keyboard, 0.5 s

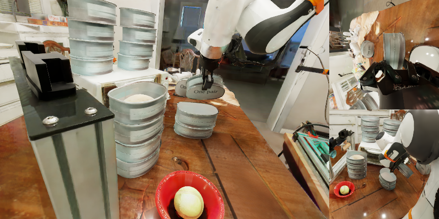R 184 173 650, 14 81 58, 1 58 -81, 57. Camera 363, 4 44 90, 100 -10 0

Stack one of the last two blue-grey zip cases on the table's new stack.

> a24 r7 s68 i18 q3 j3 x40
